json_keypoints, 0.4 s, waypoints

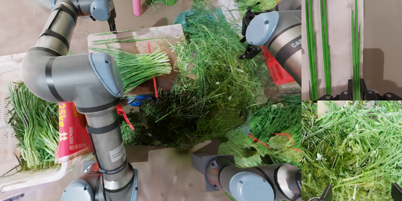R 577 -393 181, 0 0 -100, 97 -23 0, 87. L 831 247 17, 0 0 -100, 99 13 0, 15. Camera 222 60 738, 22 -3 -98, -3 -100 2
{"right": {"points": [577.0, -393.5, 300.6, 525.1, -380.7, 180.4, 629.6, -405.9, 180.7]}, "left": {"points": [831.4, 246.7, 136.9, 848.4, 249.1, 16.8, 813.9, 244.6, 16.9]}}

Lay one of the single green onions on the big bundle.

{"right": {"points": [576.9, -393.5, 300.9, 525.0, -380.7, 180.7, 629.6, -405.9, 181.0]}, "left": {"points": [832.4, 246.8, 131.5, 849.7, 249.3, 11.5, 814.7, 244.7, 11.5]}}
